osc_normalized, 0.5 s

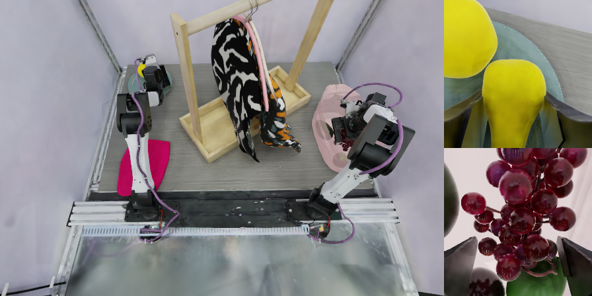R 286 -489 40, 29 -9 -95, 9 -99 12, 86. L 653 349 38, 94 16 -31, 20 -97 12, 49. Camera -193 33 902, 46 1 -89, 0 -100 -1

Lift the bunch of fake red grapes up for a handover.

[0.001, -0.011, 0.000, -0.009, -0.003, -0.008, 0.22, 0.000, 0.000, 0.006, 0.000, 0.000, 0.000, -0.50]
